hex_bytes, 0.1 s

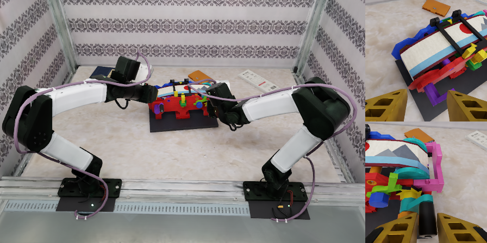R 133 699 832, -4 50 87, 100 -2 6, 17. L -125 646 837, 38 61 70, 90 -7 -43, 36. Camera 820, 0 69 73, 100 0 0

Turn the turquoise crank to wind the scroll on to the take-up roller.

8057FD7FE800800800E3B8008008008008008009C8
